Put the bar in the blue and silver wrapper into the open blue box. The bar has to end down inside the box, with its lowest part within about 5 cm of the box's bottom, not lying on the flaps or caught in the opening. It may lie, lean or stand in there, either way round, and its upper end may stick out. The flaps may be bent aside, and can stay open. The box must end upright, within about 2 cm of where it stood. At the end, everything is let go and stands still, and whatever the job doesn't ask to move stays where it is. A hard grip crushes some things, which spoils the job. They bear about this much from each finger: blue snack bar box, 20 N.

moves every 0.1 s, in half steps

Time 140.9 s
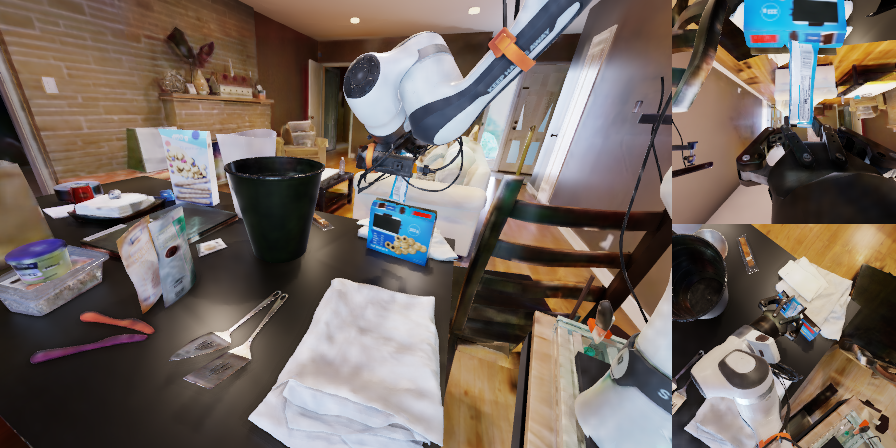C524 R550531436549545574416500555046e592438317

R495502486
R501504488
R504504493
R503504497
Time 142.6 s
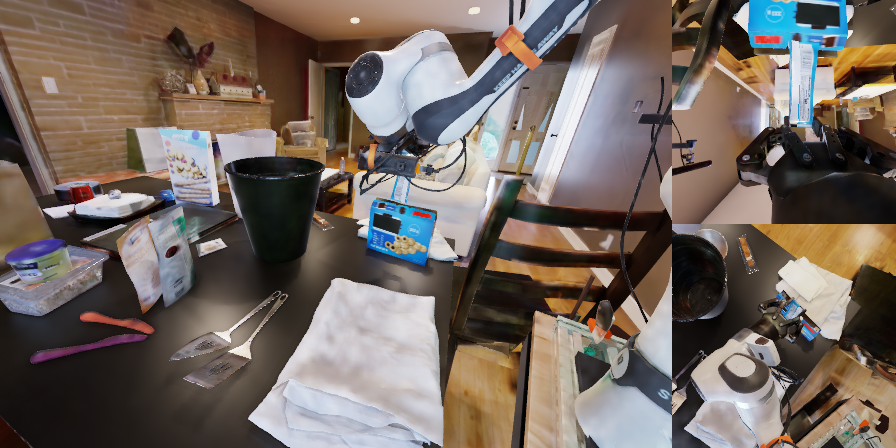C524 R551531435549544575416502554046e592437316

R512500519536500478490
R508502518536500478490
R504502517534500479490
R501498515528498484490
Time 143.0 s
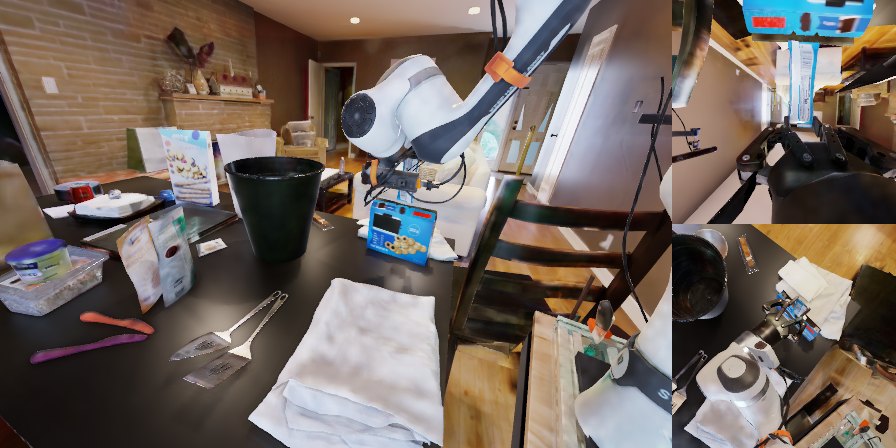C524 R553532437553528580417503555046e585439317

R497496512524498487490
R496504509518498492490
R494512509514496495490
R492520508511496496490
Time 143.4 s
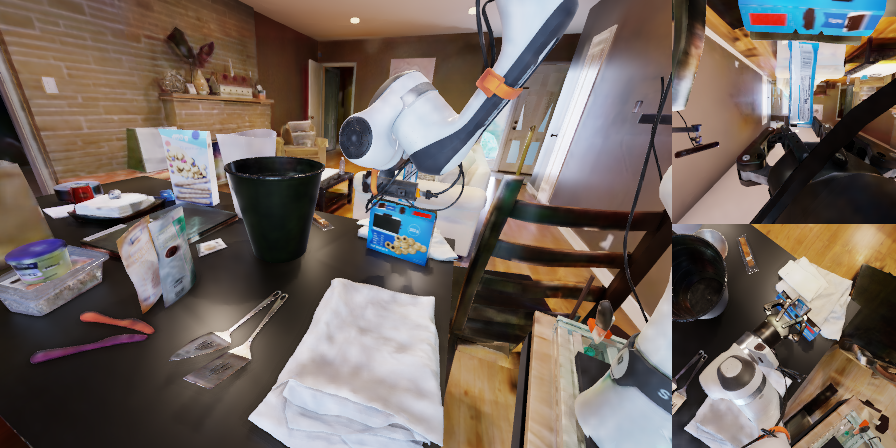C524 R554534437555522581417503555046e580441318

R490524506511496496490
R490528506509496498490
R490532508509496498490
R490544508506496499490
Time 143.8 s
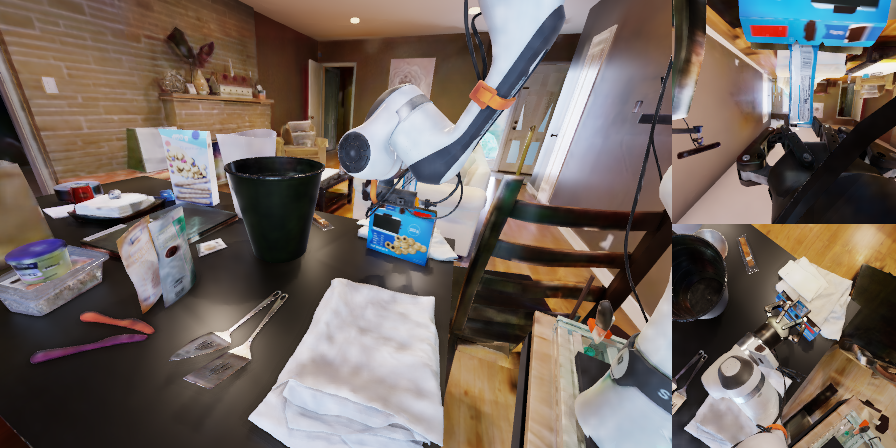C524 R554539437555520581417503556046e576442319

R487556509506496499490
R487576509506496501490
R489590512504496501490
R488596514
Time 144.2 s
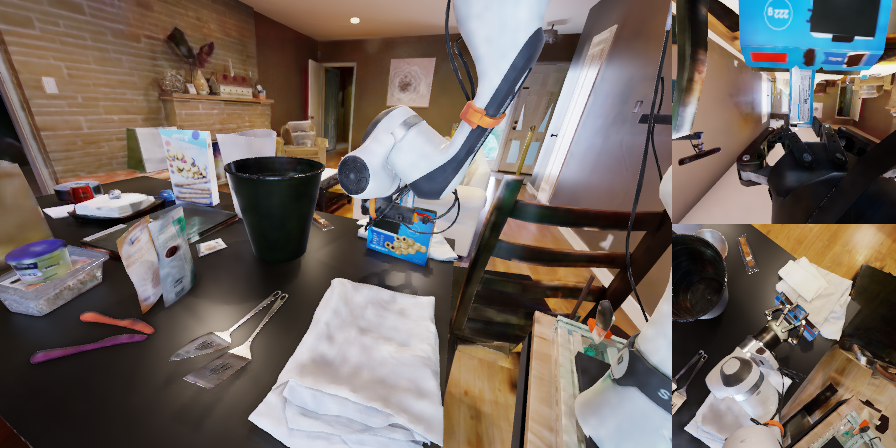C524 R554548436554519582416503555046e568446320

R490598516
R492590517
R492582517
R492568517
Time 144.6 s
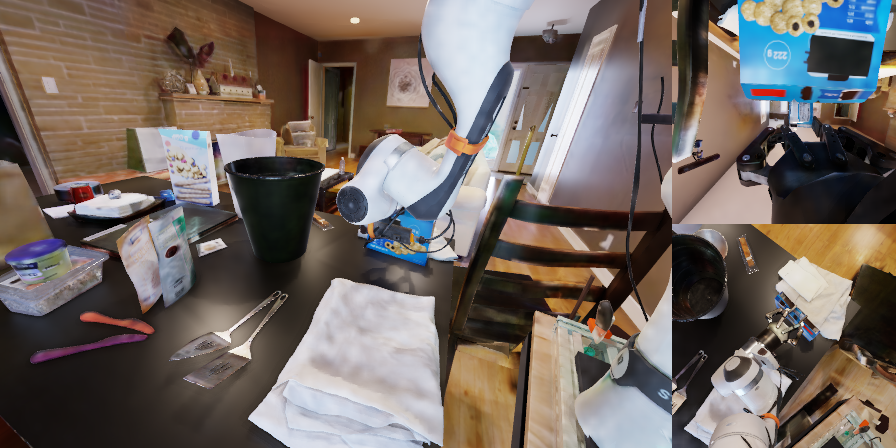C524 R554560437554518582416504554046e559452322

R494556517
R494538515
R495524513
R495516511
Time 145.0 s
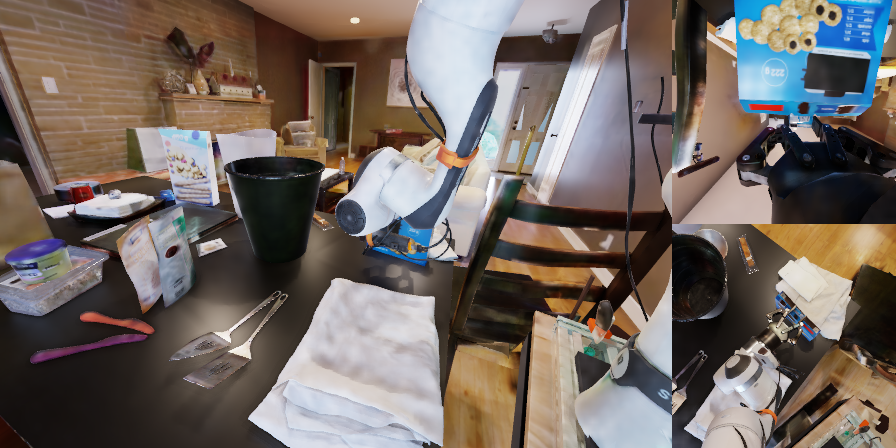C524 R553565437554517582416504554046e555456324

R496512509
R498508508501500504514
R499506504501500502514
R500504502502500500514
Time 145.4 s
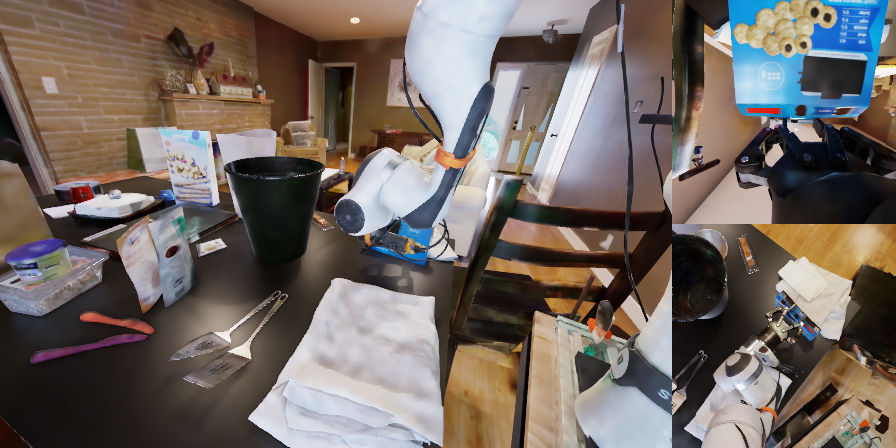C524 R553566439554518582416502555056e554456325

R498502500500498500507
hold
hold
hold
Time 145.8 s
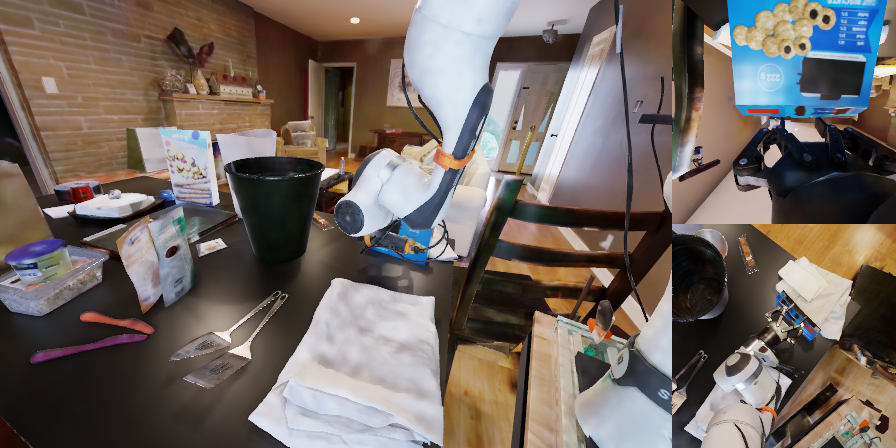C524 R553566439554518582416502554059e554457325

hold
hold
hold
hold
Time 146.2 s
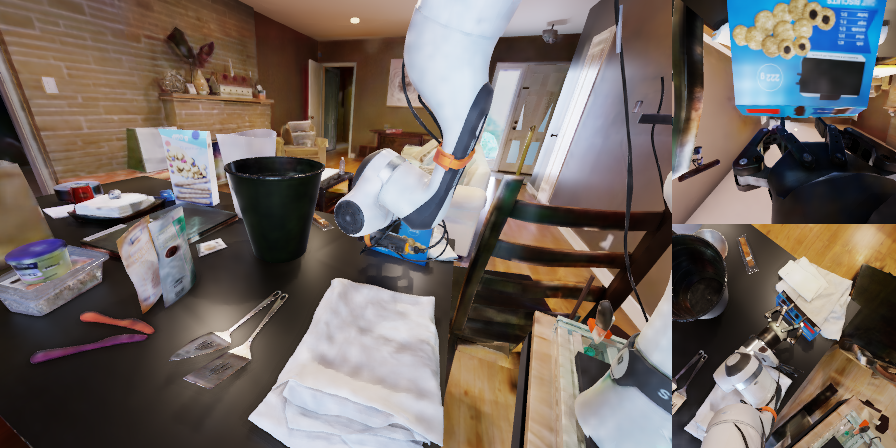C524 R553566439554518582416502554059e554456325

R496480493500500500522
R493460486500500500522
R481424467500500500519
R471392448500500498509
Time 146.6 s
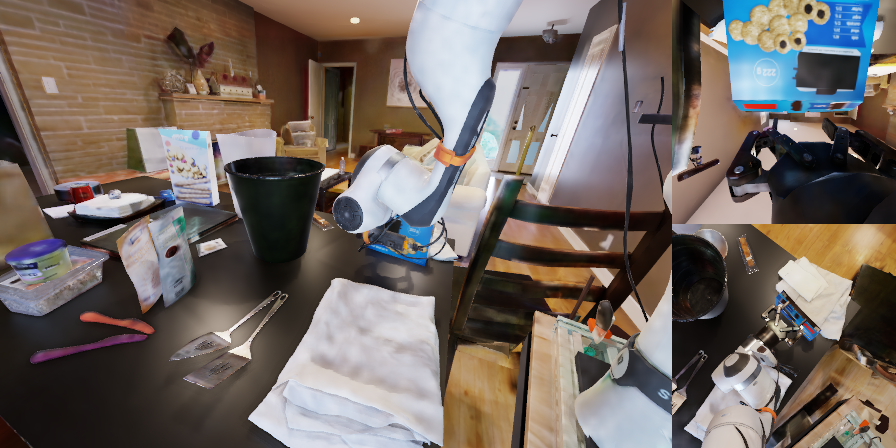C524 R550563438553518583415501553081e557454324

R464368426
R466360410
R483398424494504499500
R501438443494504499500
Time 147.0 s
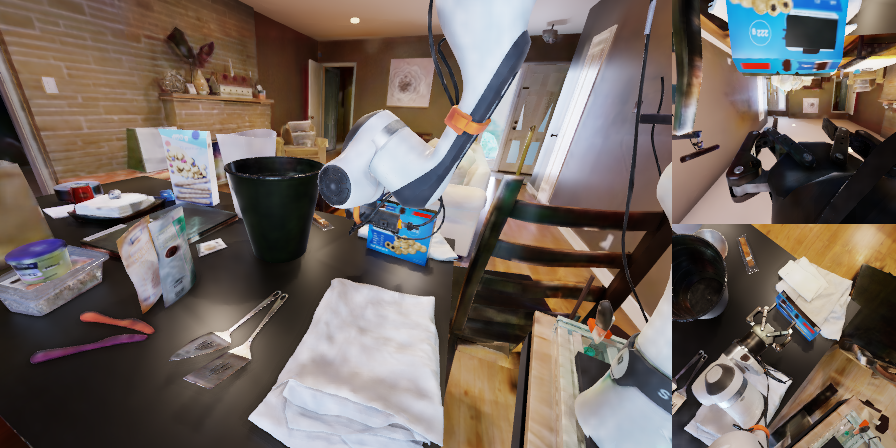C524 R543547431551516584415500552081e566447318

R517474463494506499500
R523490475495506497500
R519496480495506495500
R516494483497506495500
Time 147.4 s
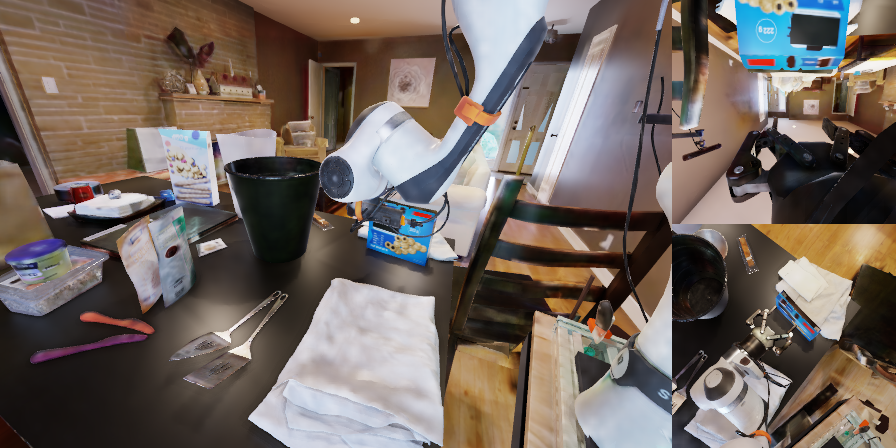C524 R544544428552517584415500553081e570444317

R512492484497504497500
R505492489
R502494492
R501496496
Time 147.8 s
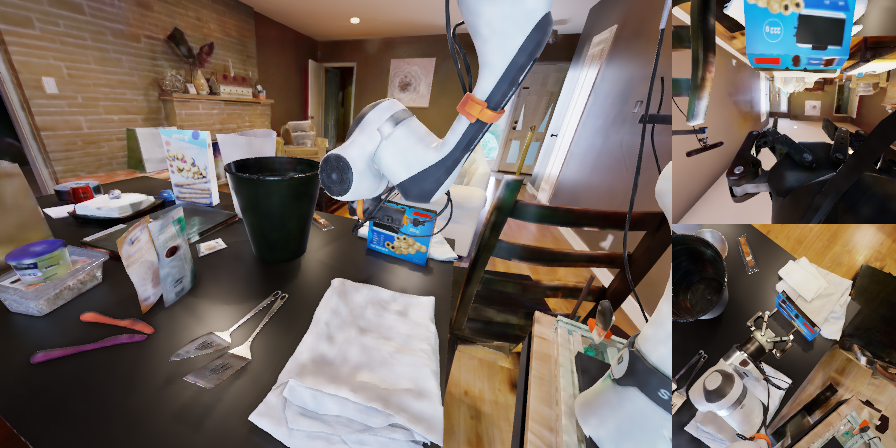C524 R545543427553518583416502554081e571444316

hold
hold
hold
hold
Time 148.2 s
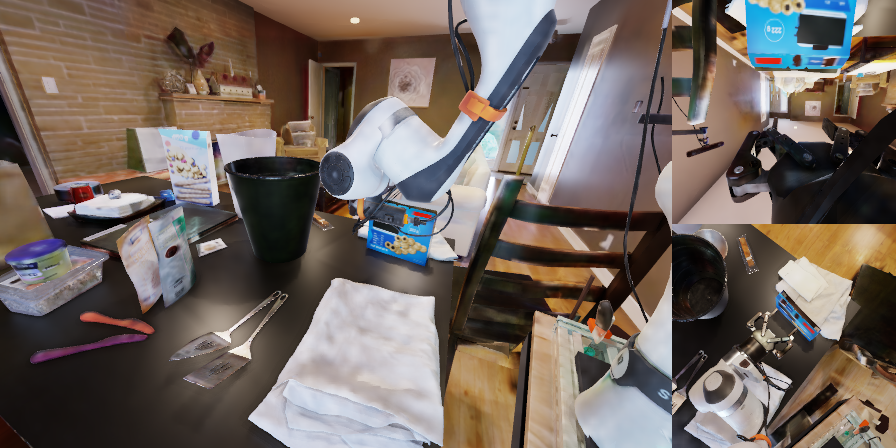C524 R545543426553518583416502554081e572443316

hold
hold
hold
hold
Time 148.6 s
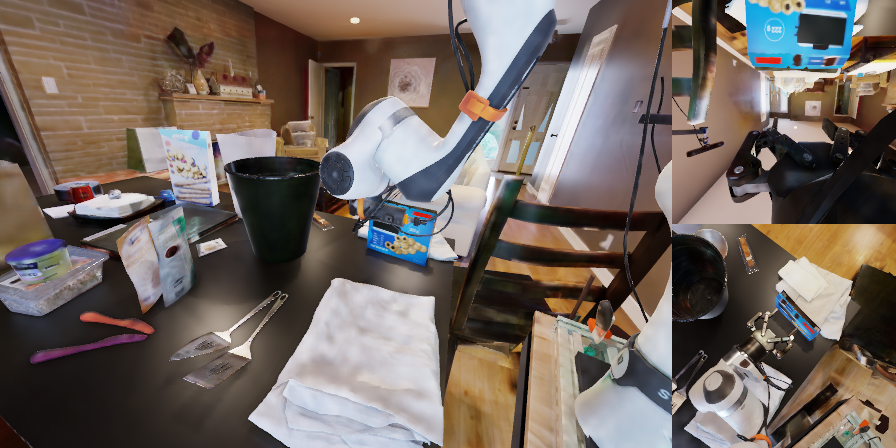C524 R545543426553518583416502554081e572443316

hold
hold
hold
hold
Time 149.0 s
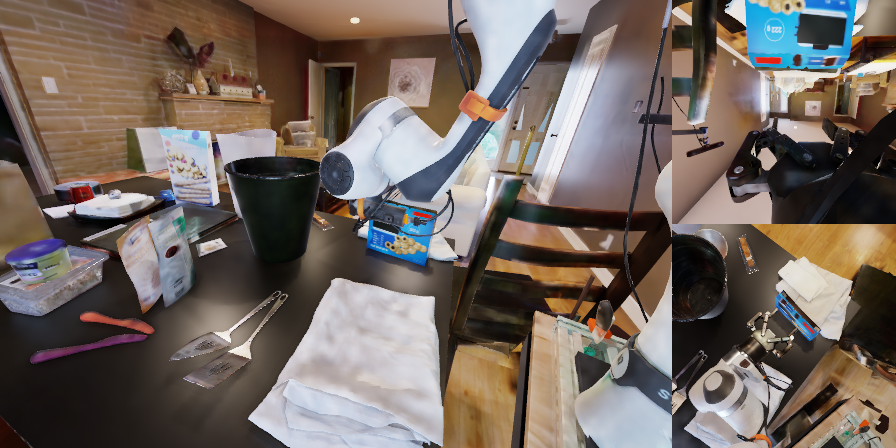C524 R545543426553518583416502554081e572443316

hold
hold
hold
hold
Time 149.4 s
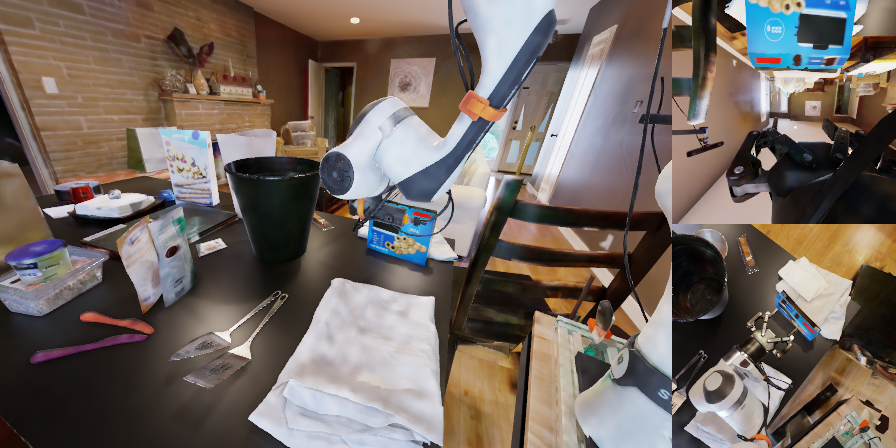C524 R545543426553518583416502554081e572443316

done
